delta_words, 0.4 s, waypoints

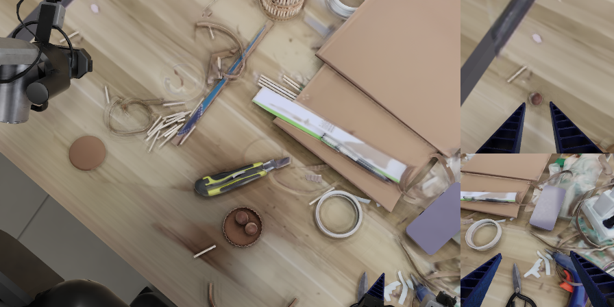R 312 908 -21, 32 62 72, 91 0 -41, 103. L -319 976 447, 7 82 57, 99 0 -13, 38. Camera 1023, 0 97 24, 100 0 0

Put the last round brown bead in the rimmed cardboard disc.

R right 0 tipaway 0 open 1 L left 3 up 1 near 8 tipaway 0 open 1
